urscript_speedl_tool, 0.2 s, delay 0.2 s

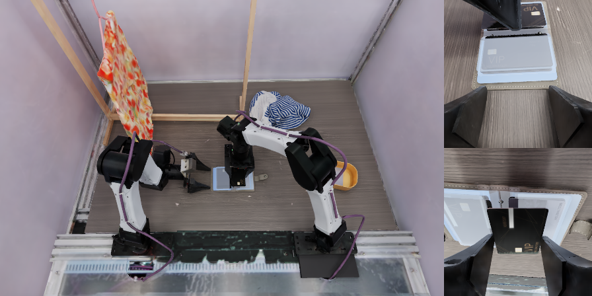R 43 934 423, -6 100 -1, 100 6 3, 53. L -73 950 414, 98 18 1, 1 2 -100, 71. Camera 968, -2 87 50, 100 2 0

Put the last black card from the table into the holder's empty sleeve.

speedl(in_tool([0.000, 0.000, 0.002, 0.00, 0.00, 0.00]), a=5) # right
rq_move(133) # right
speedl(in_tool([0.000, 0.000, 0.000, 0.00, 0.00, 0.00]), a=5) # left
rq_move(50) # left
